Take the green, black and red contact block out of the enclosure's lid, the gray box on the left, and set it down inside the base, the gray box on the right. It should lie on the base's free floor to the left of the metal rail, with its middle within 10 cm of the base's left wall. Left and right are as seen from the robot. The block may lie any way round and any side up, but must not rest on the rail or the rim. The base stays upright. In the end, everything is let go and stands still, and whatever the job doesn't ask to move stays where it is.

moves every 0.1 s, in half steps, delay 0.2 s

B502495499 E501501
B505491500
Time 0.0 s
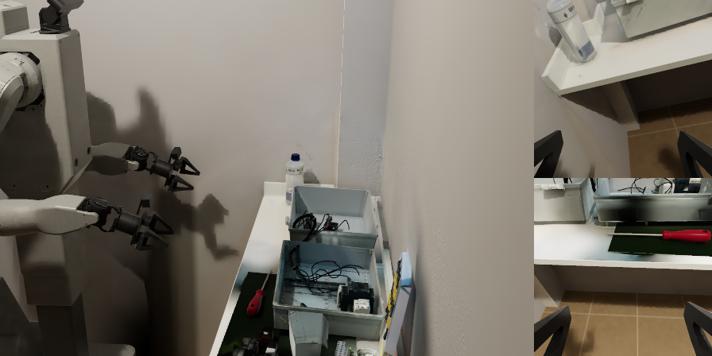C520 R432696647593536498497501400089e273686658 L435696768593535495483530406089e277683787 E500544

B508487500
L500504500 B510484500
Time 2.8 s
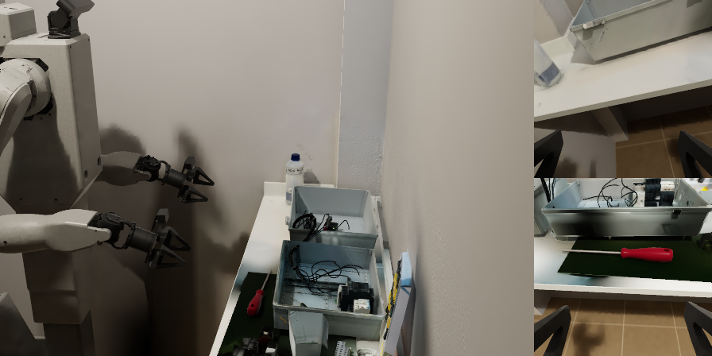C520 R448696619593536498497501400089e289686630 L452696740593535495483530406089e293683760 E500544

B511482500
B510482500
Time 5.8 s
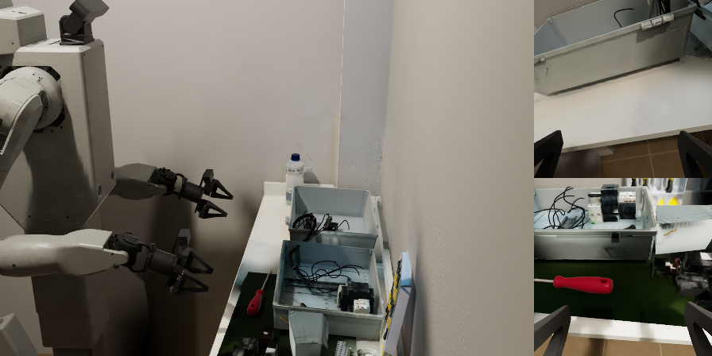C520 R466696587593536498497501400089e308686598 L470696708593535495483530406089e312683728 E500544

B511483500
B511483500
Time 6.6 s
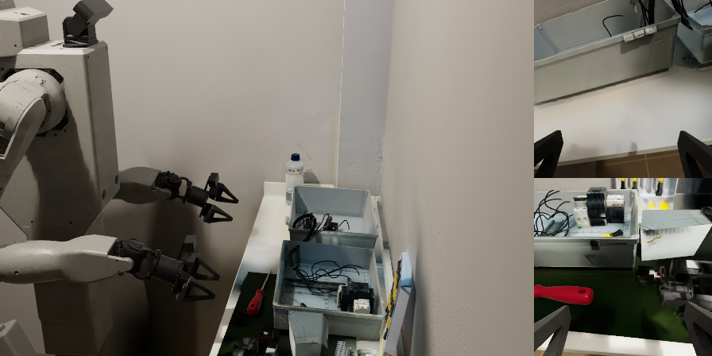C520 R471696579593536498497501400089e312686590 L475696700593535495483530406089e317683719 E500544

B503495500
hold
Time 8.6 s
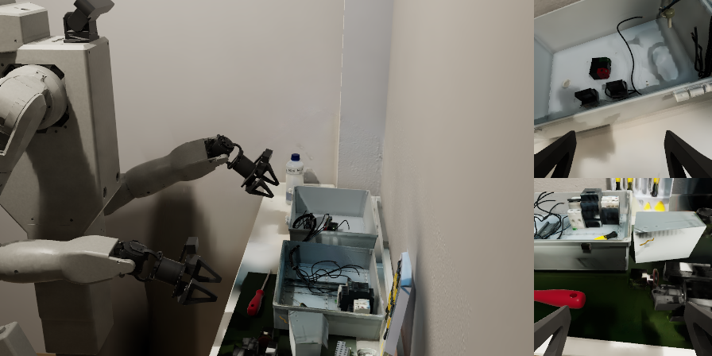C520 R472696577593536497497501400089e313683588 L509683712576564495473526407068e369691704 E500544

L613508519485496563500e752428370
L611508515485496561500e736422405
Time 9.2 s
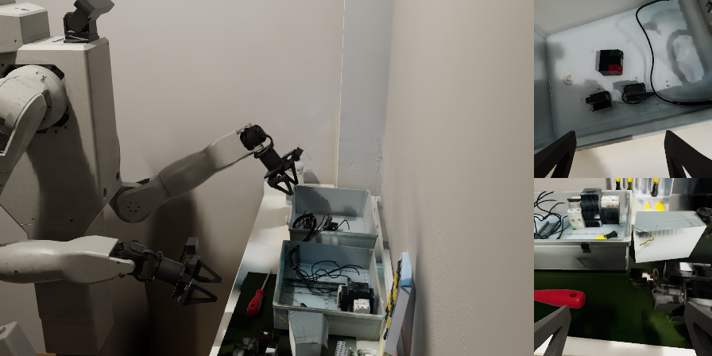C520 R472696576593536497497501400089e313683588 L525686719557582495469516406068e401684688 E500544

L625538510490500550500e687386483
L618548507492502548500e674382488
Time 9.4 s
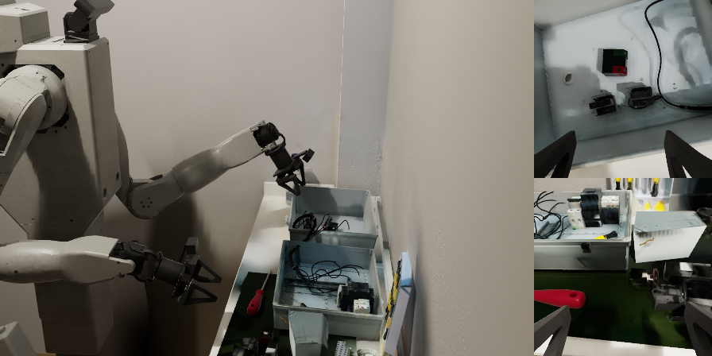C520 R472696576593536497497501400089e313683588 L531687721549587495469512406068e411680687 E500544

R500504500 L606562499492502542500e650390487
L592566492494502534500e626400486
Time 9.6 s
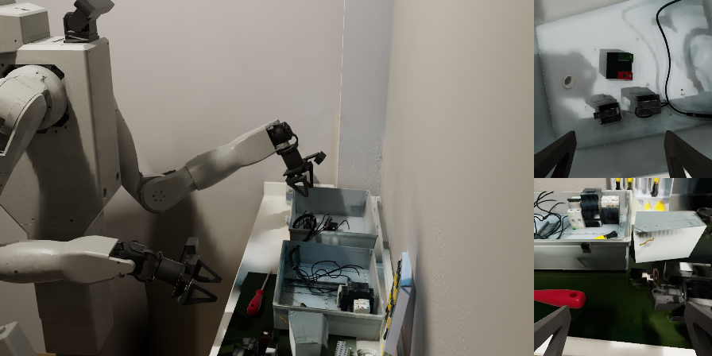C520 R472696576593536497497501400089e313683588 L537690723540591494469508405068e421674686 E500544

L575564485495504528500e602414487
L555552481497504518500e574434489
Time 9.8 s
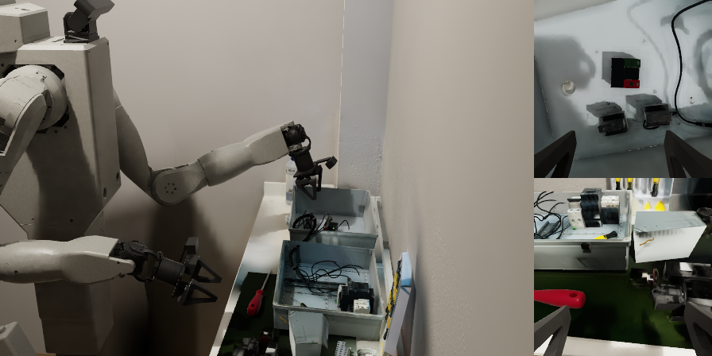C520 R472696576593536497497501400089e313683588 L544695724532595493469504405068e430667685 E500544

L537538480496504508500e543458486
L521526483
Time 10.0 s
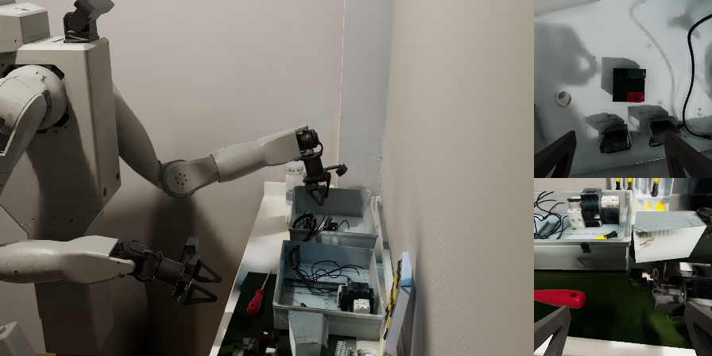C520 R472696576593536497497501400089e313683588 L549701724525597492468500405068e437661684 E500544

L510526492
L504526494
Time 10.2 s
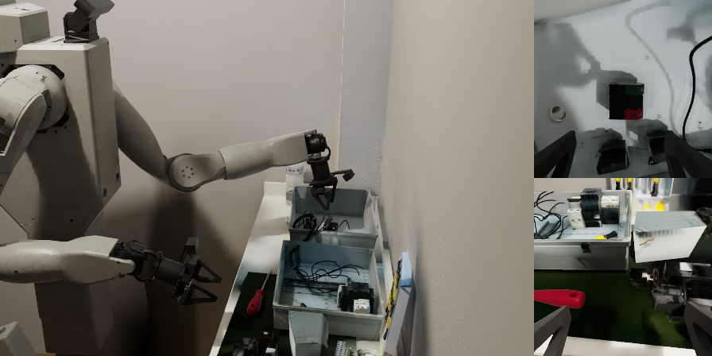C520 R472696576593536497497501400089e313683588 L552702722525597492467500406068e440658683 E500544

L504520496
L506518496e509492488
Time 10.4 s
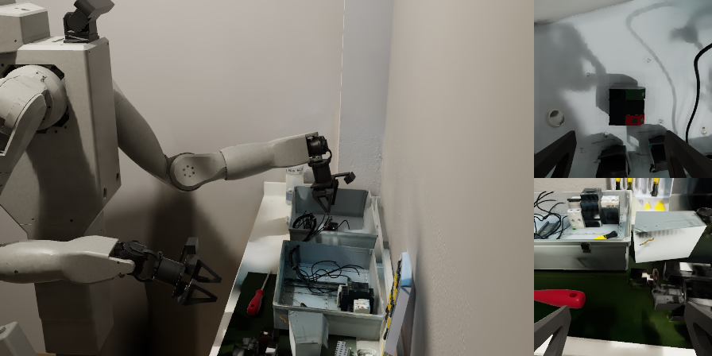C520 R472696576593536497497501400089e313683588 L552705722524597492467500406068e440657683 E500544

L506518496e509490488
L508514490
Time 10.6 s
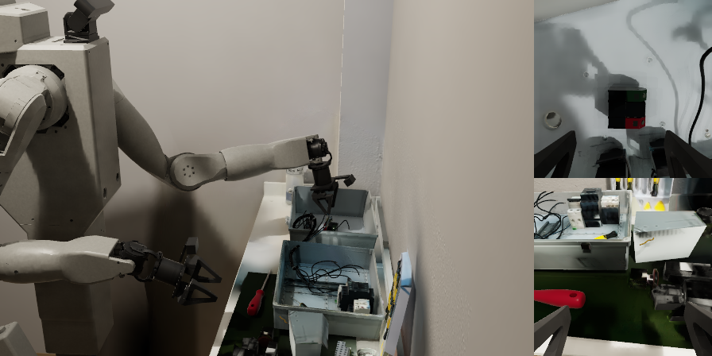C520 R472696576593536497497501400089e313683588 L552707723524597491468499405068e440657683 E500544

L506510490
L504508496
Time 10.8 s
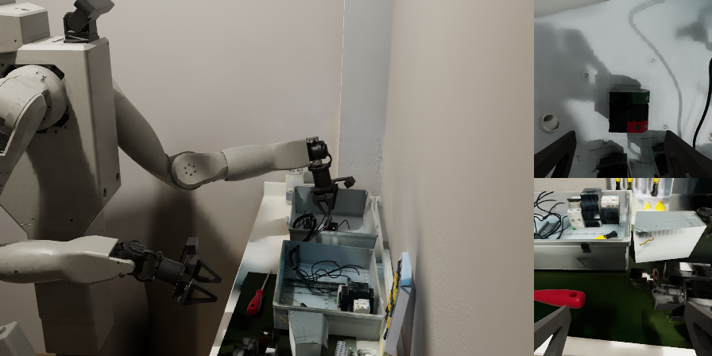C520 R472696576593536497497501400089e313683588 L553708722524597491468499405068e441656682 E500544

L502506498
hold
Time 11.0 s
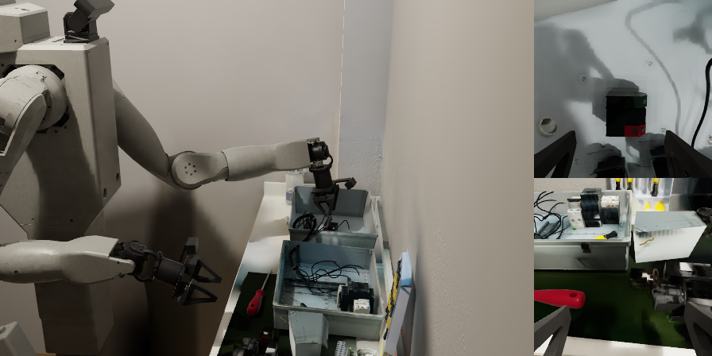C520 R472696576593536497497501400089e313683588 L553709722524597492467500406068e441656682 E500544

hold
hold
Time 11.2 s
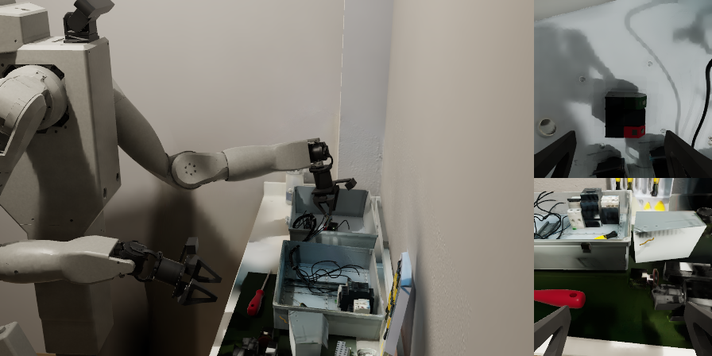C520 R472696576593536497497501400089e313683588 L553709722524597492467500406068e441656682 E500544

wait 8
L500522496
L500536494
L497542488
L498534490
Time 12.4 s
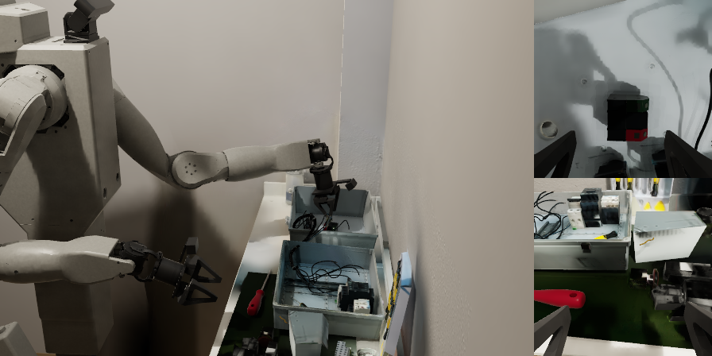C520 R472696576593536497497501400089e313683588 L554711722525597492467501406068e442655682 E500544

L500528494
L500524498
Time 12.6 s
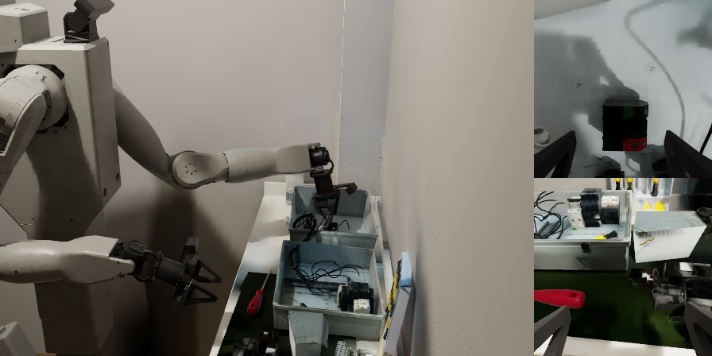C520 R472696576593536497497501400089e313683588 L554714721524597492467500406068e442655681 E500544

L500522498
L500520500
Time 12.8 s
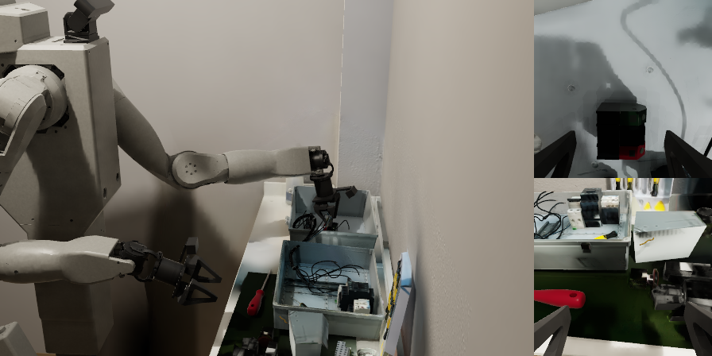C520 R472696576593536497497501400089e313683588 L554717720524597492467500406068e442655681 E500544

L500518500
L502516500
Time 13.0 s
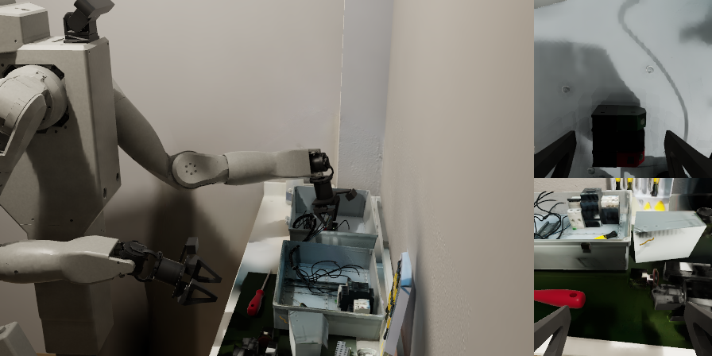C520 R472696576593536497497501400089e313683588 L554719720524597492467500406068e442655682 E500544

L502514500
L500508500500500500494
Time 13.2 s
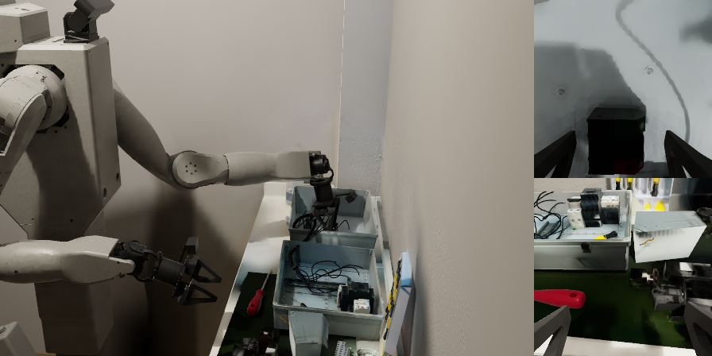C520 R472696576593536497497501400089e313683588 L554720720524597492467500406068e442655682 E500544

L500504502500500500494
L500504502500500500488
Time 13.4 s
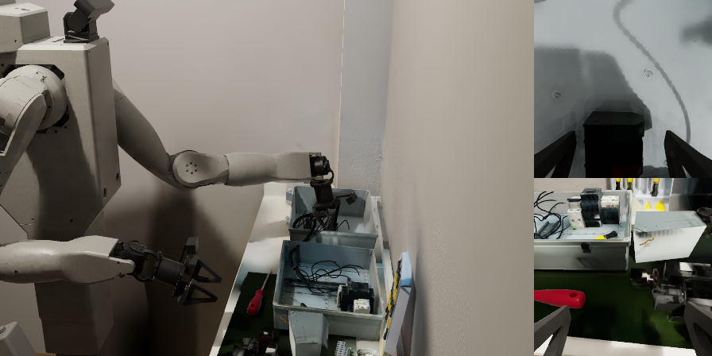C520 R472696576593536497497501400089e313683588 L554721719524597491467500406066e442655682 E500544

L500504502500500500488
L500504502500498500488
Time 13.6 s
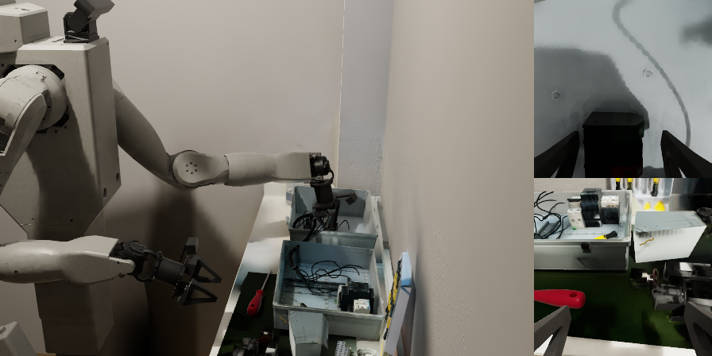C520 R472696576593536497497501400089e313683588 L554721719524597491467500406059e442655682 E500544

L498502504500498500488
L498504502500500500488
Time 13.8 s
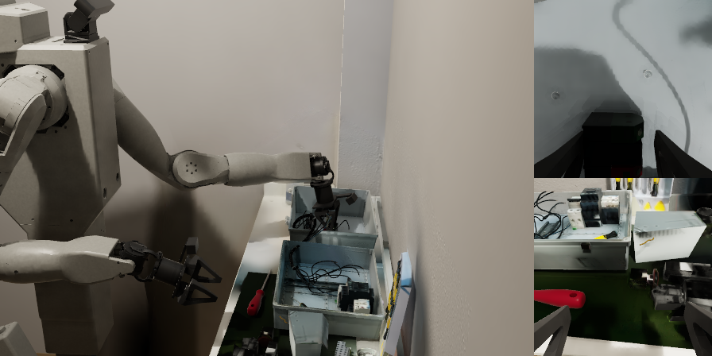C520 R472696576593536497497501400089e313683588 L554721719524597491467500406049e442655682 E500544

L500504502500500500488
L500504502500500500488
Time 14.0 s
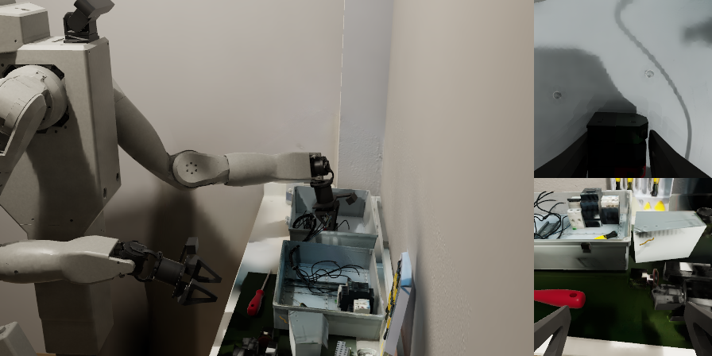C520 R472696576593536497497501400089e313683588 L554721719524597491467500406041e442655682 E500544

L500502502500500500494
L500502502500500500494
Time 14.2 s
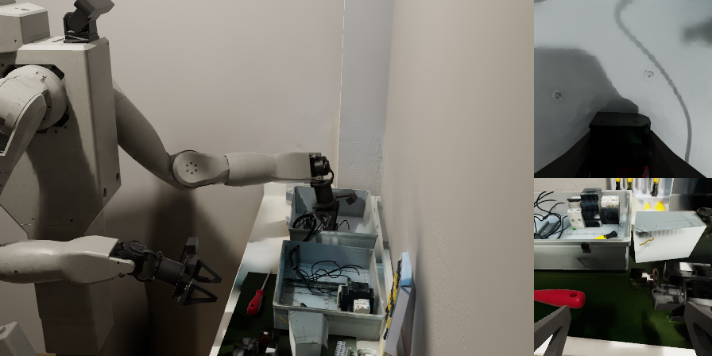C520 R472696576593536497497501400089e313683588 L554721719524597491467500406040e442655682 E500544

L500504502500500500494
L500504500500500500504
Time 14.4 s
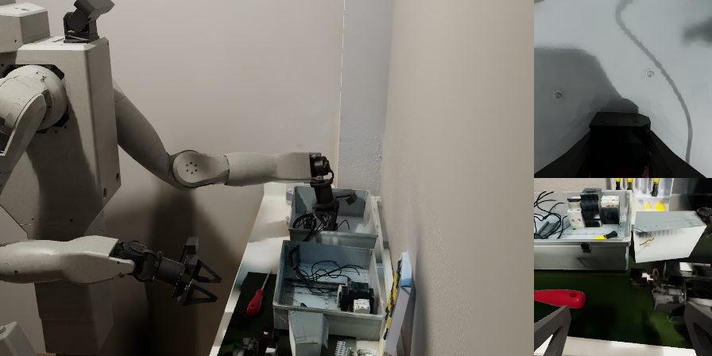C520 R472696576593536497497501400089e313683588 L554721720524597492467500406040e442655682 E500544

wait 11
L496476502
L492450502
L490422510
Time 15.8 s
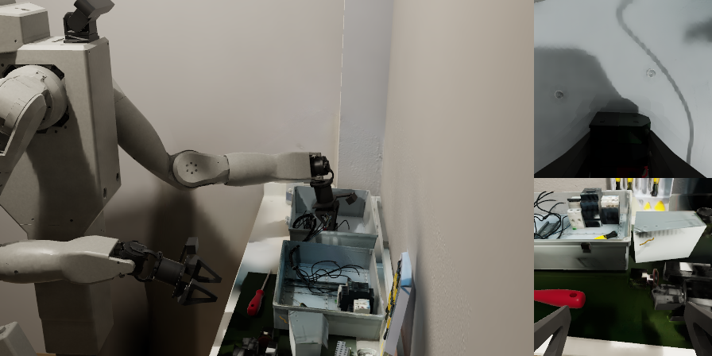C520 R472696576593536497497501400089e313683588 L553720719523597489467498406040e442655682 E500544

L490406510502502498500
L490404504500512492500
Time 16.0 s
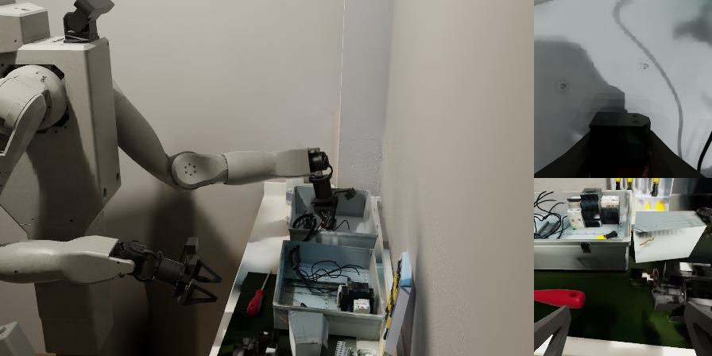C520 R472696576593536497497501400089e313683588 L552712720523597490466498406040e441656681 E500544

L488410501497520486500
L486422491493524480500
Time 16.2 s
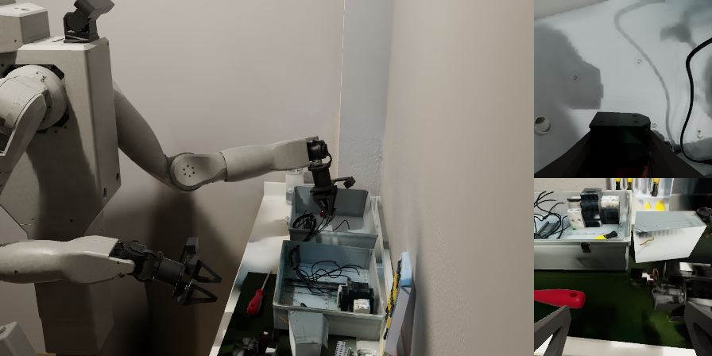C520 R472696576593536497497501400089e313683588 L552701719525596488463498407040e440657681 E500544

L483436481491524478500
L482446459489528480500
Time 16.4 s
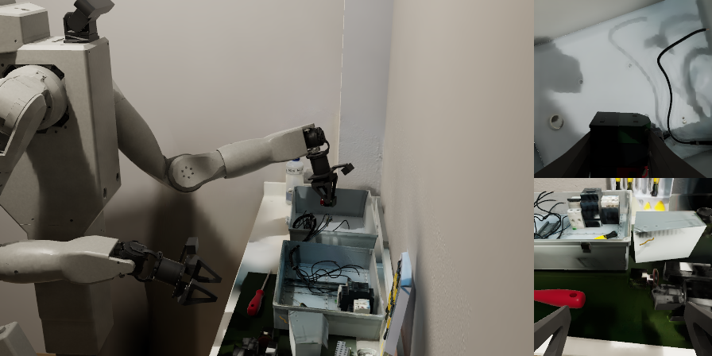C520 R472696576593536497497501400089e313683588 L551692719530594485454500411040e438658680 E500544

L481452443489530482500e470534509
L485466433491532488500e471536521
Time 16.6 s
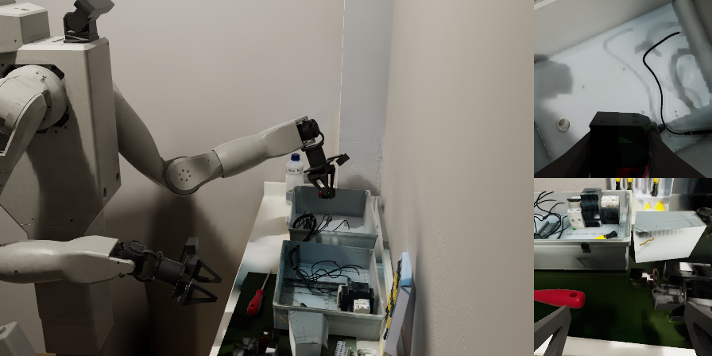C520 R472696576593536497497501400089e313683588 L549686716535591478446500416040e436661679 E500544

L481482441496530492500
L485496475500518496500
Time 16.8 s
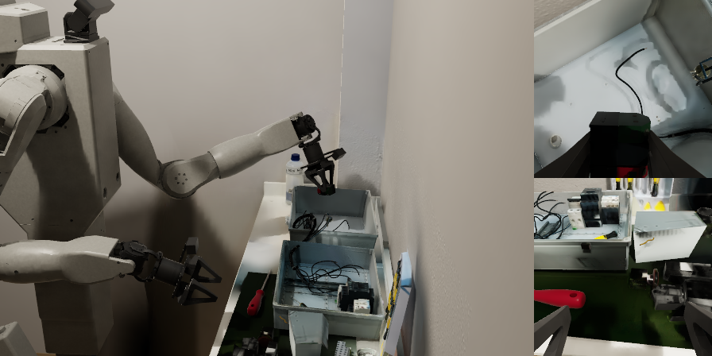C520 R472696576593536497497501400089e313683588 L548680705536587467435499424040e434663680 E500544

L488498459500522498500e484524535
L489498436500530500500e484524547
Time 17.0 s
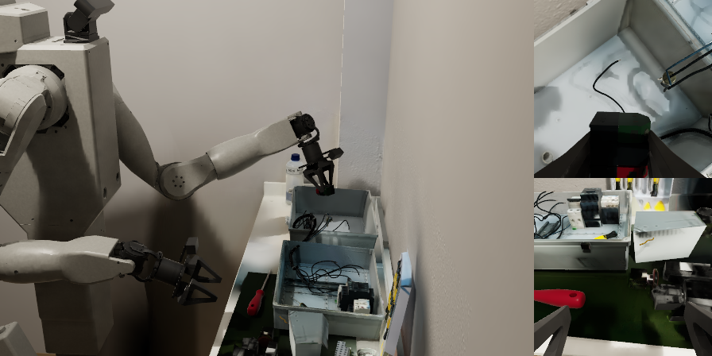C520 R472696576593536497497501400089e313683588 L546680703535587466430500428040e432665681 E500544

L488504458502522502500
L491510474502518500500
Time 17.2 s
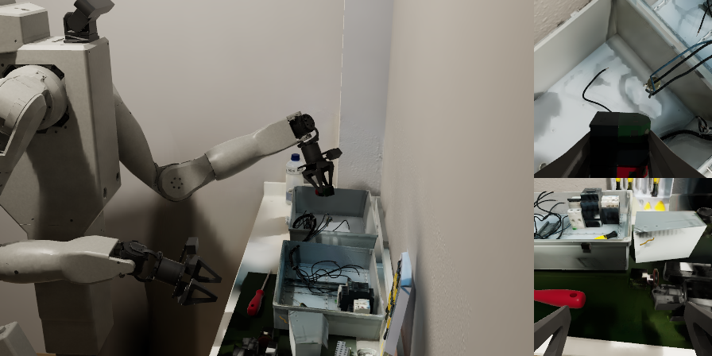C520 R472696577593536497497501400089e313683588 L545678692531586460421500439040e431666684 E500544

L490508450500528500500e496512536
L492506450500522502500e494512546
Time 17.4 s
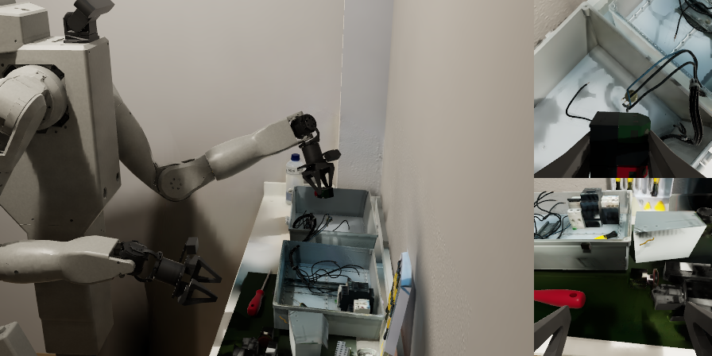C520 R472696576593536497497501400089e313683588 L545678692530587460419501442040e430667686 E500544

L488508458502522502500
L490508462504524500500
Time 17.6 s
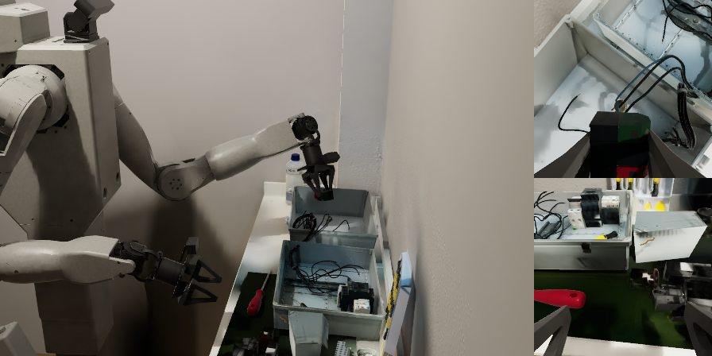C520 R472696577593536498497501400089e313683588 L543678682524586455412500452040e430667688 E500544

L492506458502522500500e503502532
L491502444500524500500e506500536
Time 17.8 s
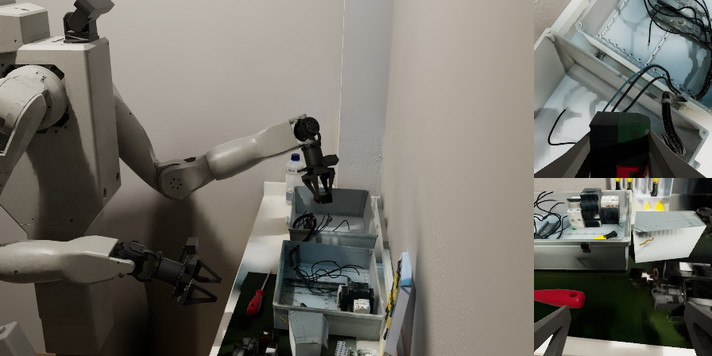C520 R472696576593536497497501400089e313683588 L543679681522587456409501458040e430668691 E500544

L492502450502526500500
L499502470502518500500
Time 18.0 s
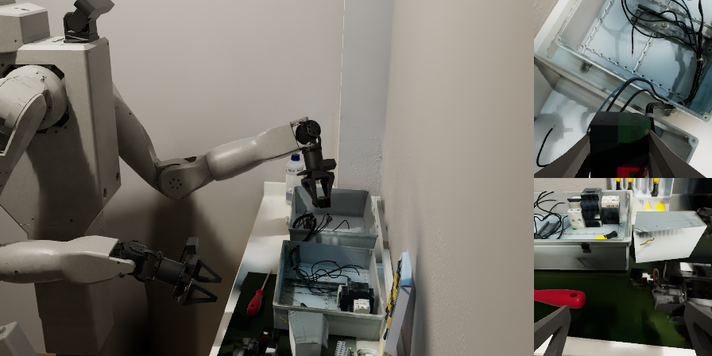C520 R472696577593536497497501400089e313683588 L540679671516586452405499468040e430668693 E500544

L496500452500520500500e513492521
L491502434500526500500e515490523
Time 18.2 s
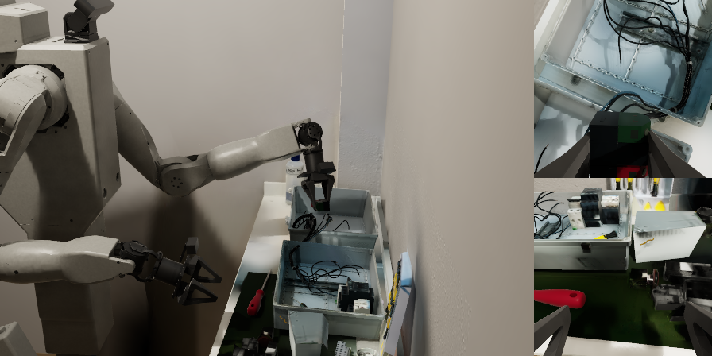C520 R472696577593536497497501400089e313683588 L541680670514587453404501473040e431667695 E500544

L494504450502524500500
L498510460504520498500
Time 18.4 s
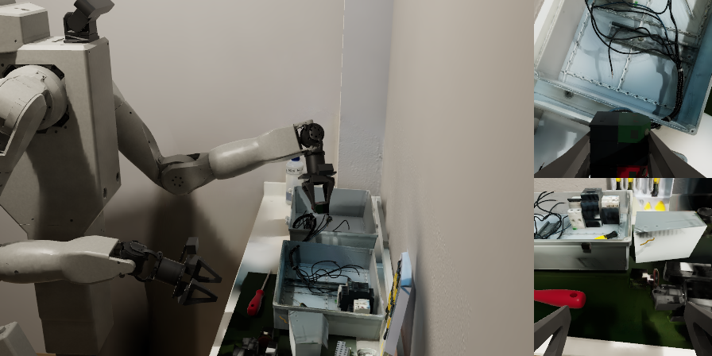C520 R472696577593536498497501400089e313683588 L538680660507587451401499485040e432666695 E500544

L493518442506522500500e514490509
L489522432506522500500e517488513
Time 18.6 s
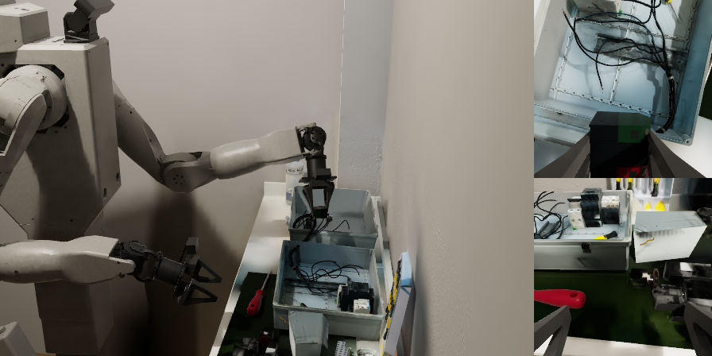C520 R472696577593536497497501400089e313683588 L539680658505588452400500490040e433665696 E500544

L490536448514518499500
L497542470518512497500
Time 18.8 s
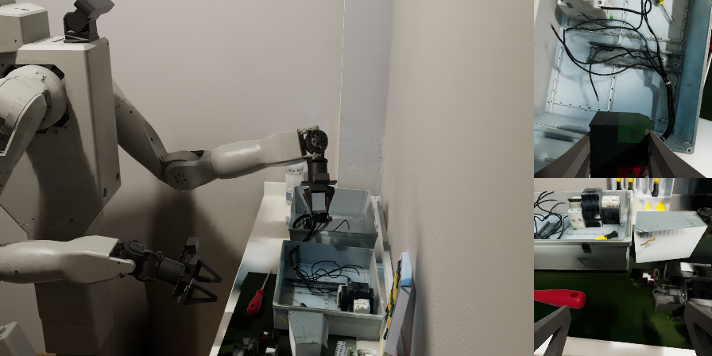C520 R472696577593536498497501400089e313683588 L536683648499588453400499501040e434664696 E500544

L495546472518510499500e510494510
L495532478510506500500e511492520
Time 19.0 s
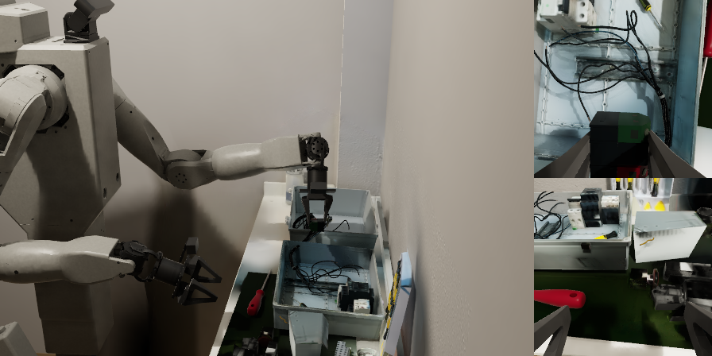C520 R472696576593536497497501400089e313683588 L536687646498591459400500505040e435663696 E500544

L500524496510502500500
L507526514512498497500
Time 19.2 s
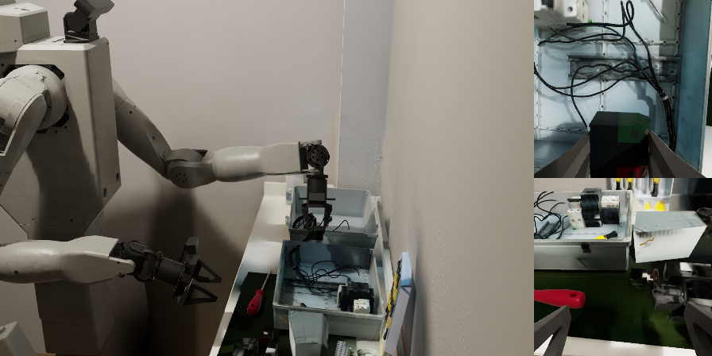C520 R472696576593536497497501400089e313683588 L533692640496593463400499510040e436663697 E500544

L504528508512498497500
L498528500508498500500e507496524
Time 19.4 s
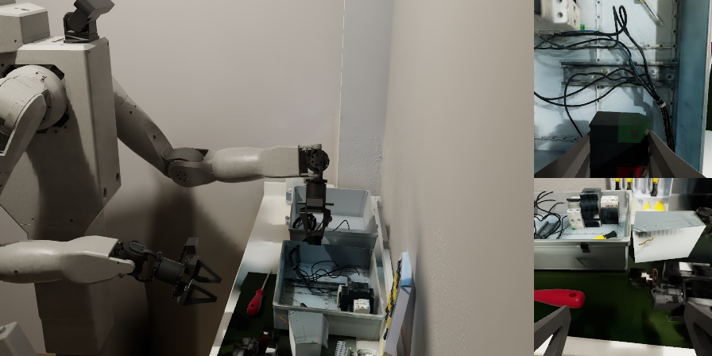C520 R472696576593536497497501400089e313683588 L534693642497594466400500509040e436662697 E500544

L498522498506498500500e509492530
L502516510508500500500
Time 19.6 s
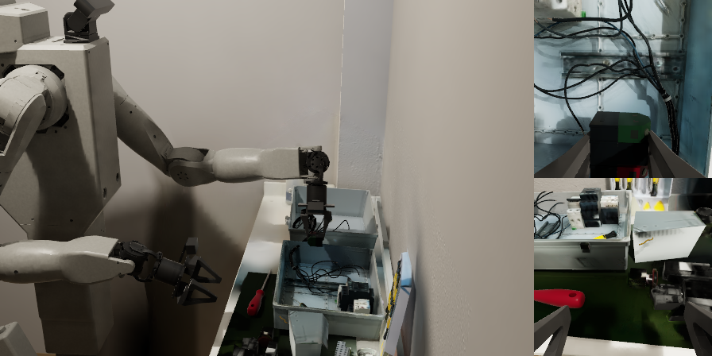C520 R472696576593536497497501400089e313683588 L534696640498595469400501509040e437662699 E500544

L513510517508498498500
L506514508506498498500
